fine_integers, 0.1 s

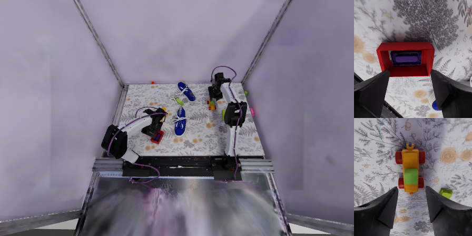R 502 -265 92, 36 4 -93, 13 -99 1, 47. L 213 184 71, 12 25 -96, 92 -40 1, 68. Camera -174 6 953, 50 3 -87, 1 -100 -2
50198,-26507,9237,-30614,-2048,-5821,4734,21307,18404,7100,-24869,-16299,-3578,6848

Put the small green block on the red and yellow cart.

48406,-26525,13741,-30068,-2004,-7844,4770,20724,18782,11911,-24813,-16235,-3507,6842
